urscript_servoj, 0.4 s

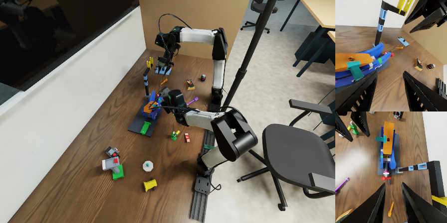R joints -5 102 97 -72 -35 -96, 378 -185 220, 22 55 -81, 96 0 27, 33. L joints -41 79 37 17 12 -20, 292 -42 169, 55 -73 -42, -62 -68 38, 52. Camera 117 508 782, 19 -59 -79, -95 -31 0
servoj([-0.0941, 1.7795, 1.6904, -1.2607, -0.6107, -1.6711]) # right
rq_move(168) # right
servoj([-0.7083, 1.3856, 0.6506, 0.2988, 0.2059, -0.3417]) # left
rq_move(116) # left

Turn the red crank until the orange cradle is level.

servoj([-0.1964, 1.9108, 1.5783, -1.1962, -0.6543, -1.8220]) # right
rq_move(176) # right
servoj([-0.7093, 1.3884, 0.6526, 0.2987, 0.2011, -0.3435]) # left
rq_move(115) # left
